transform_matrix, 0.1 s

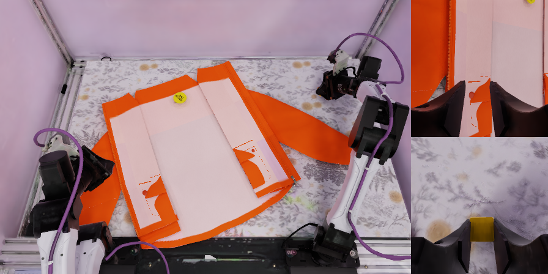R 569 -396 43, 67 48 -56, 55 -83 -5, 26. L 194 294 179, 82 -4 -58, 33 -79 52, 29. Camera -173 0 971, 50 2 -86, 1 -100 -2
right matrix: 0.493 0.555 0.670 0.569 0.276 -0.830 0.484 -0.396 0.825 -0.054 -0.563 0.043; gripper: 0.026
left matrix: 0.475 0.331 0.815 0.194 0.614 -0.789 -0.037 0.294 0.631 0.518 -0.578 0.179; gripper: 0.029

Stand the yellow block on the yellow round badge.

right matrix: 0.476 0.549 0.688 0.568 0.280 -0.835 0.473 -0.396 0.834 -0.032 -0.551 0.071; gripper: 0.015
left matrix: 0.475 0.332 0.815 0.193 0.613 -0.789 -0.037 0.294 0.631 0.517 -0.578 0.179; gripper: 0.030
